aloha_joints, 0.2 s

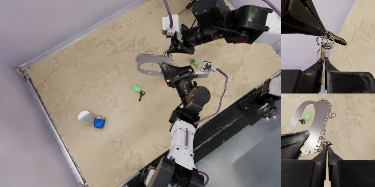R joints 37 97 93 -38 -11 -17, 355 -8 237, 46 58 -67, 83 -55 9, 2. L joints -59 91 41 46 -43 66, 329 36 210, 96 -26 -7, -16 -34 -93, 5. Camera 159 252 809, 20 -14 -97, -55 -83 0
[-1.027, 1.582, 0.708, 0.800, -0.759, 1.159, 0.05, 0.647, 1.692, 1.624, -0.662, -0.188, -0.300, 0.02]

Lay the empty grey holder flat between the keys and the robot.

[-0.963, 1.584, 0.580, 0.991, -0.617, 1.263, 0.00, 0.635, 1.639, 1.528, -0.546, -0.211, -0.293, 0.00]
